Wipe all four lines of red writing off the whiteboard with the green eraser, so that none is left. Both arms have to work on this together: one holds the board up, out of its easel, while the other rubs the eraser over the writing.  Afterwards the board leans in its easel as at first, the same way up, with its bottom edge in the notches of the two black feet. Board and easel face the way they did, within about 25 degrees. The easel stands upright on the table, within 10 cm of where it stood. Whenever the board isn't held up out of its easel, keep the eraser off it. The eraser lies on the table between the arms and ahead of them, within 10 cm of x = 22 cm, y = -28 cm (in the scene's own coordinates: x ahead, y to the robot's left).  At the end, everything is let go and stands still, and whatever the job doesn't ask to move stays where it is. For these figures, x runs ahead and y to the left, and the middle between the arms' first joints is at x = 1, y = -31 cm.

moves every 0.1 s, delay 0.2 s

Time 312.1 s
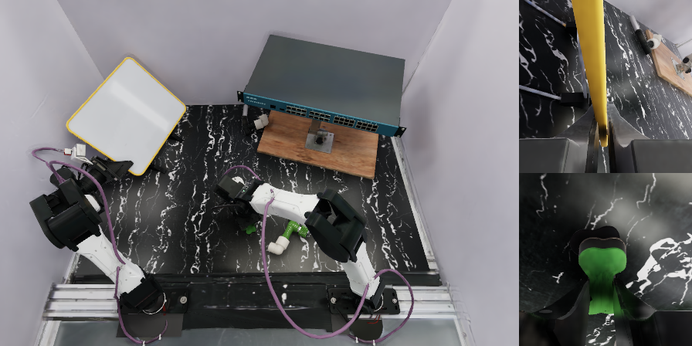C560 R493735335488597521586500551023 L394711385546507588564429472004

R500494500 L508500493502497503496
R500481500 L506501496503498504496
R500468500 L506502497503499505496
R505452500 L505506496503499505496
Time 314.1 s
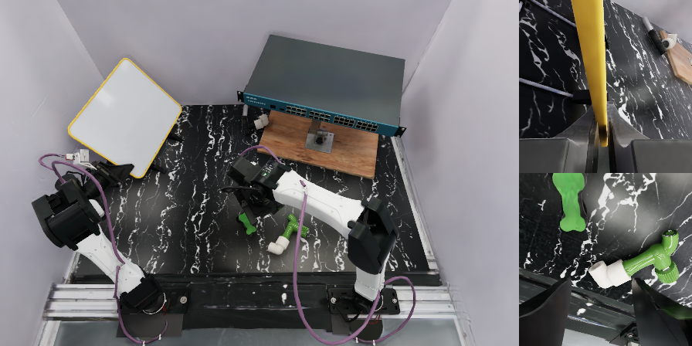C560 R505708333489597521586499551058 L393714384541506591572437472004

R501503499 L510524494495499494496
R501503499 L509524495494499494496
R500503500 L509524495494499494496
R501503500 L509524495494499494496
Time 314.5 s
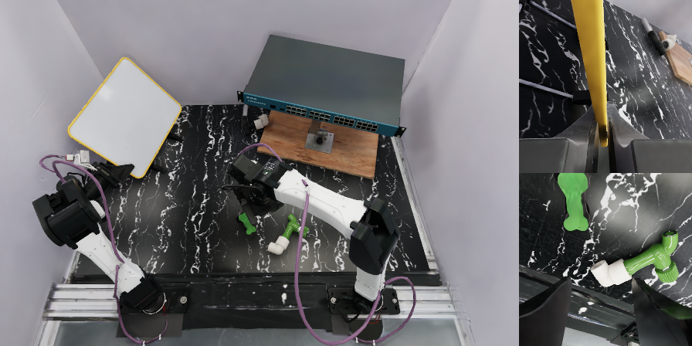C560 R505707333488597521586499552058 L393714384541504591572437471004

R500503500 L509524495494499494496
R500503500 L509523495493499494496
R500502500 L508523496492500494496
R500502500 L508522496492500494496
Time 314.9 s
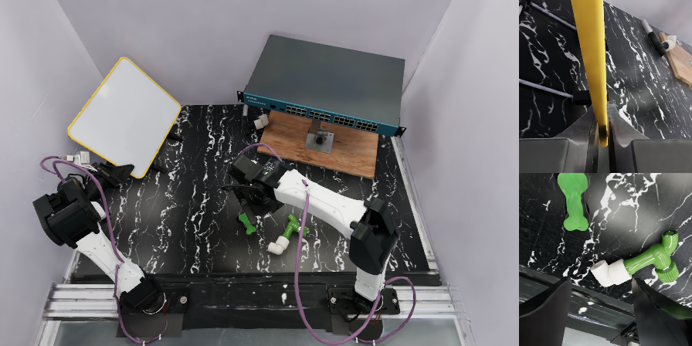C560 R505707333488597521586499551058 L394715384540503592573438470004

R500502500 L508522496492501494496
R500502500 L508522496492501494496
R500502500 L508522496492501494496
R500502500 L508522496492501494496
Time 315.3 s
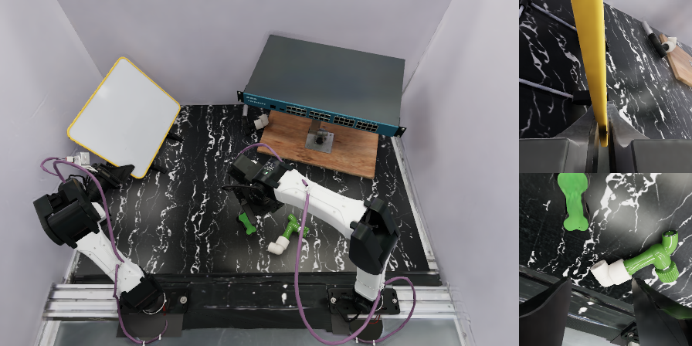C560 R505707333488597521586499551058 L394715383539502592573438471004

R501502500 L508522496492501494496
R501502500 L508521497492501494496
R501502500 L508521497491501494496
R500502500 L508521497491501494496
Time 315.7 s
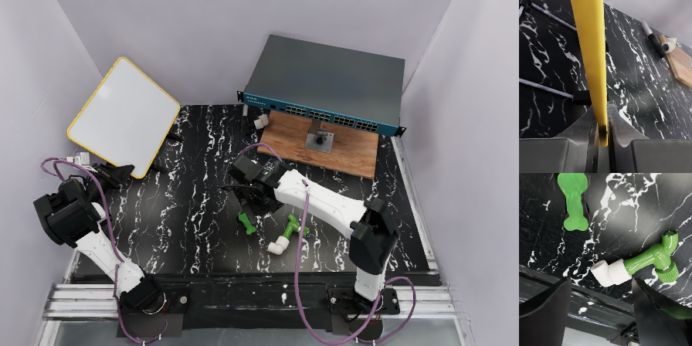C560 R505707333488597521586499551058 L394715383539502592573438470004

R500502500 L508521497491501494496
R500500500 L500500500500500500496
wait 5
L504496499496502499496
L508490499493505499496
L510490498493505498496
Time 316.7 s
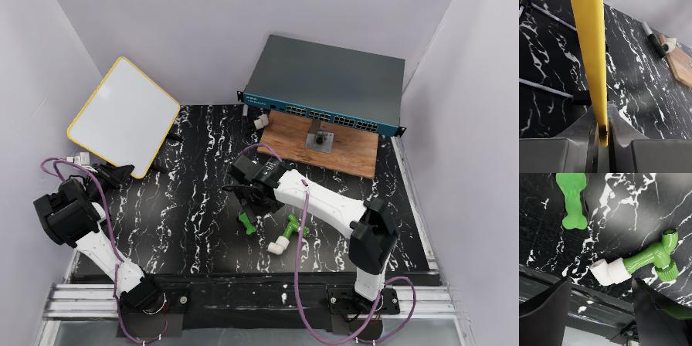C560 R505707333489597520586499551058 L394715383539502592573438471004

L512491497494505497496
L510491497497505498496
L504483497502503501496
L501482497503503502496
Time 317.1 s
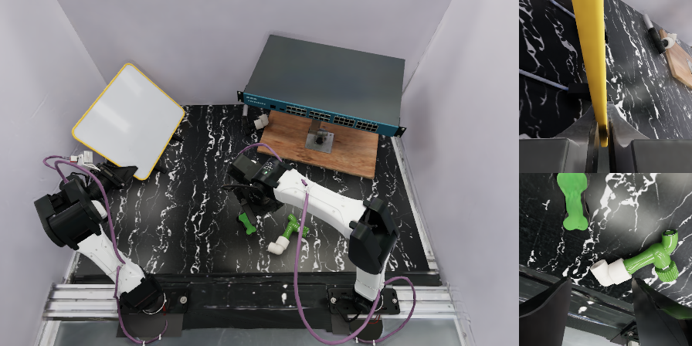C560 R505707333489597520586499551058 L396717383540508591569432476004

L501481498503503502496
L501482498503503502496
L501481498503503502496
L501482498503503502496
L501484498504503502496
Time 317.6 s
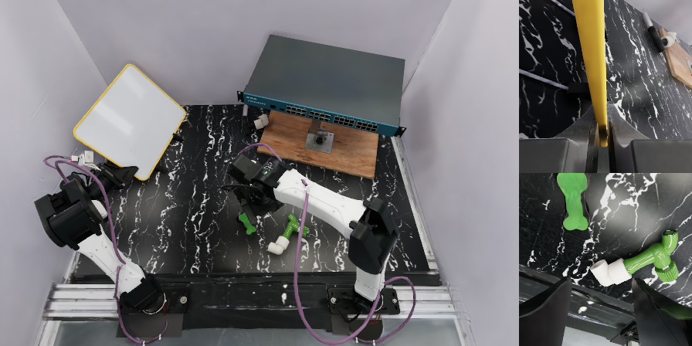C560 R505707333489597520586499551058 L396717383541509591569432476004

L500485499505502503496
L499487500505502503496
L499489501505501503496
L498491502504501503496
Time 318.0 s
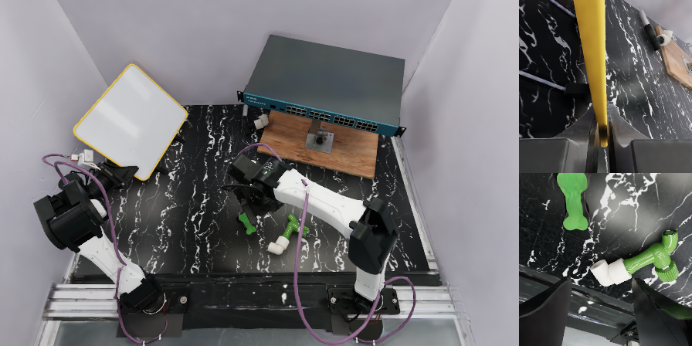C560 R505707333489597520586499551058 L397715383542510590568431475004

L497494503503499502496
L496497503
L496498503
L496499503
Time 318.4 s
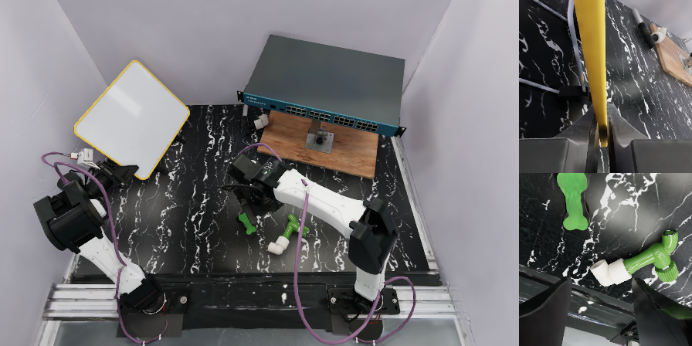C560 R505707333489597520586499551058 L398713382545507589568433471004

L496500503
L496501502
L496501502
L497501502
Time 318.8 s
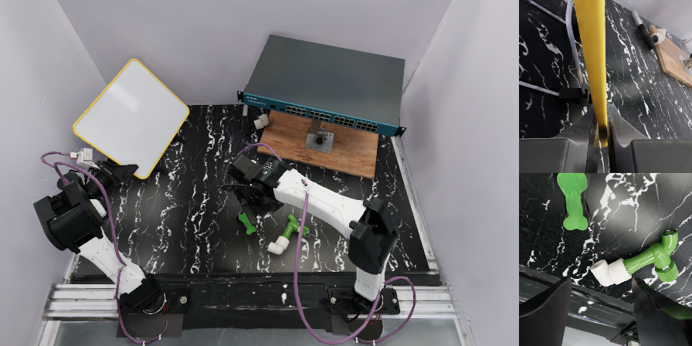C560 R505707333489597520586499551058 L398712382545507589569434471004

L498501502
hold
hold
hold
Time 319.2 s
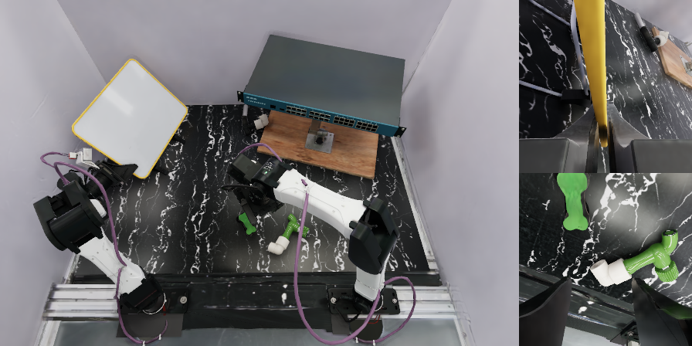C560 R505707333489597520586499551058 L397713383543507590569434472004

hold
hold
hold
hold
hold
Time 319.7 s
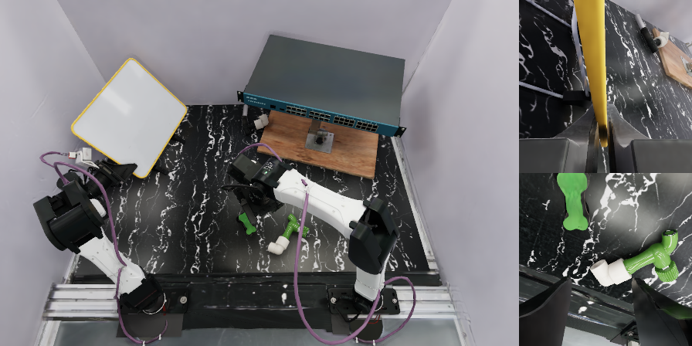C560 R505707333489597520586499551058 L397712383543507590570434472004

L501502499
L501505498
L501508497
L501511497
L502514497
L502518497
L502521497
L503521497
L503519496
L503515496499499500496
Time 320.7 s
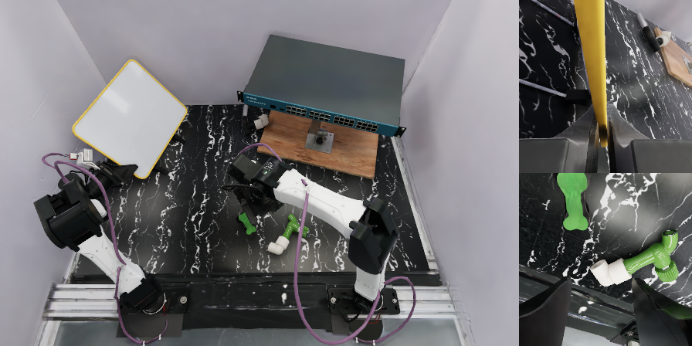C560 R505707333489597520586499551058 L397715383543507590570434472004

L503513496498498500496
L501512497497498500496
L499513497497498500496
L500514496497498499496
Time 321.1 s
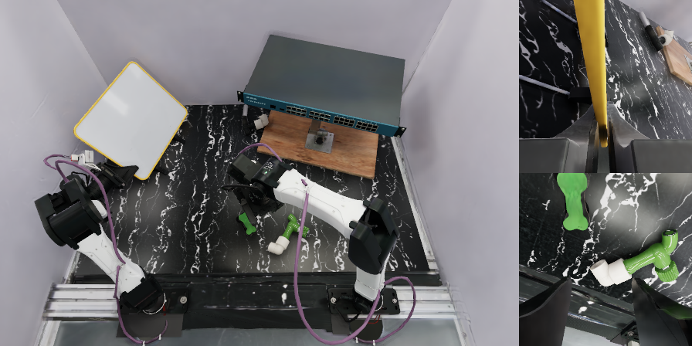C560 R505707333489597520586499551058 L397716384542507590570434472004

L502516496497498498496
L503516496498498498496
L505516495498499497496
L504516495498499497496
L504515495498499497496
L504514495497499498496
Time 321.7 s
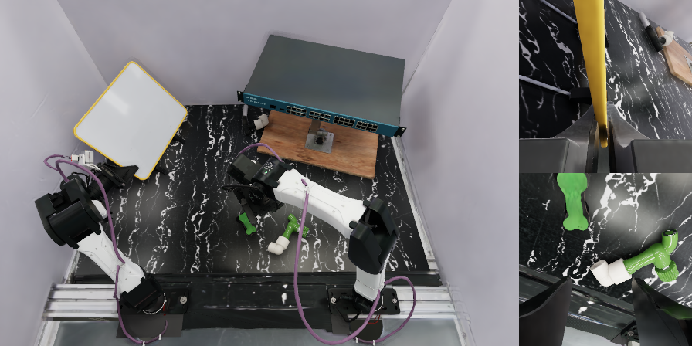C560 R505707333489597520586499551058 L397716384542506590570434472004

L504514495497499498496
L504514495497499498496
L503514495497499498496
L502512496498499498496
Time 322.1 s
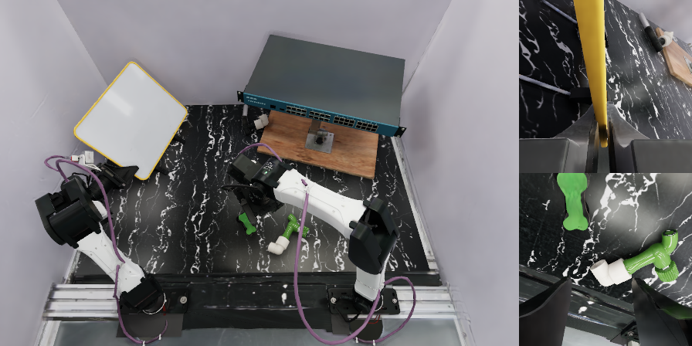C560 R505707333489597520586499551058 L397717383542506591569434472004

L501509497
L501507498
L502507498
L502507498497500499496
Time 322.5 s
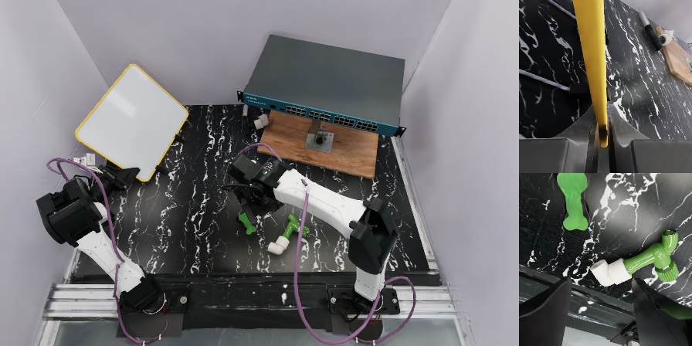C560 R505707333489597520586499551058 L397718383542505591569433472004

L501507498497500498496
L501507498497500498496
L501507498497500499496
L502507499497500499496
L501507499497500499496
L501506499497500499496
L500506498497499499496
L501506499497500499496
L501506498
L500505499497500499540
L500503499497500499540
L498499490494496500540
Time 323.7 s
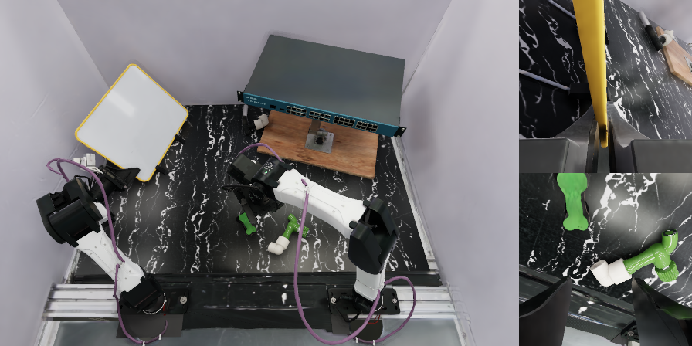C560 R505707333489597520586499551058 L397718383542506591569434472007

L494491483492492502526
L491483475489488505522
L484472473489486509513
L485471473489484510500
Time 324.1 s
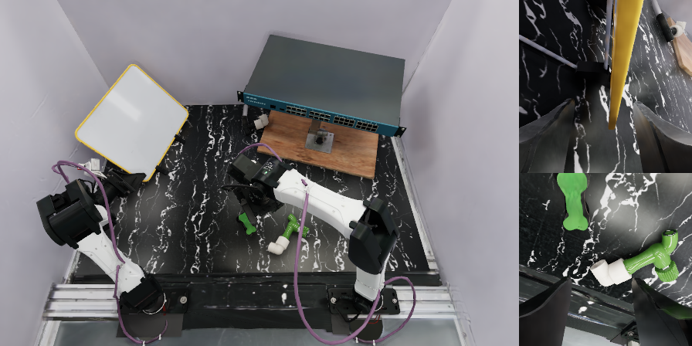C560 R505707333489597520586499551058 L398724378538515591570431482060

L489479472486483508500
L499485475484483505500
L504484479484482504500
L504485487489487503500
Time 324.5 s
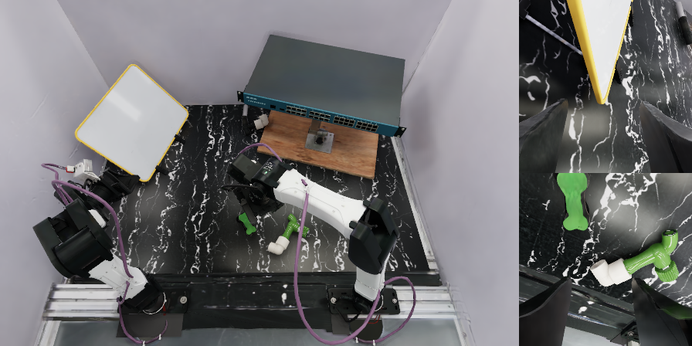C560 R505707333489597520586499551058 L395716370523528593579439499067

L504489494494491500500
L500495499498495498500
L499496501499496497500
L500491503502498498500
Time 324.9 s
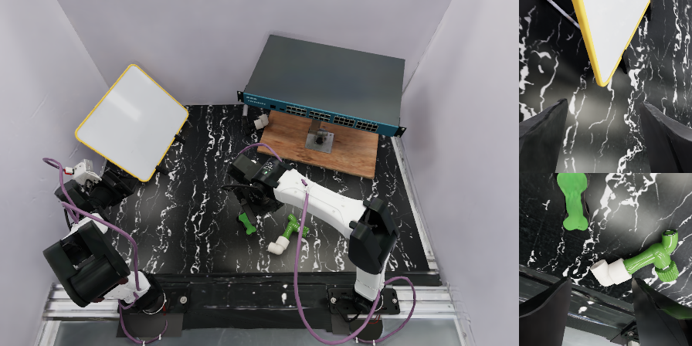C560 R505707333489597520586499551058 L396714365510540591582445515067

L500488504503499498500
L500487505504499499500
L500487505504499499500
L500488505504500500500
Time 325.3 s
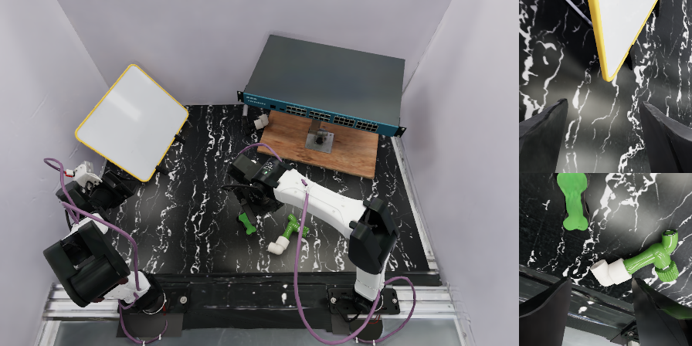C560 R505707333489597520586499551058 L396715365509543590581444519067

L499488505504500501500
L498490504504500502500
L498492503503500502500
L498494503
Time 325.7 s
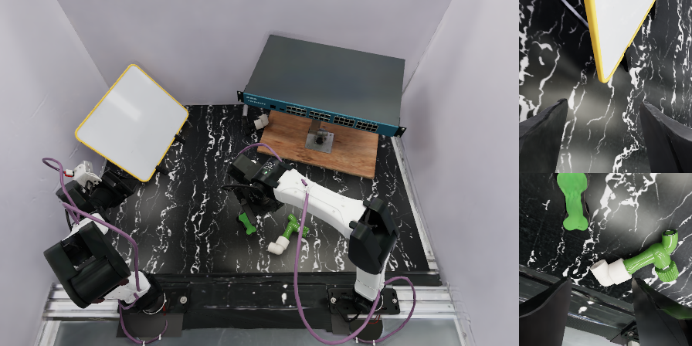C560 R505707333489597520586499551058 L396714365509541591579442519067

L499497502
hold
hold
hold
